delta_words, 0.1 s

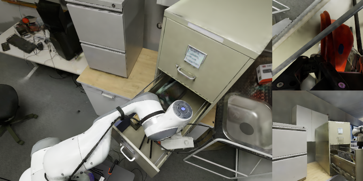R 149 799 264, -2 99 10, -100 -1 -7, 39. Camera 1103, 0 83 56, 100 0 0

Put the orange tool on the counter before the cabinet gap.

R left 8 up 69 near 10 tipaway 1 cw 5 tipright 1 close 39
